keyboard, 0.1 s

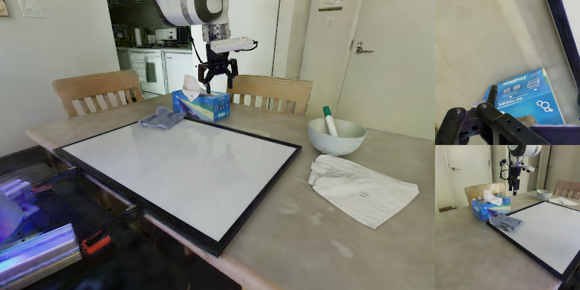R 8 179 810, 7 100 7, -87 9 -49, 88. Camera 304, 0 44 90, 100 0 0

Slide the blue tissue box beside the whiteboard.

-
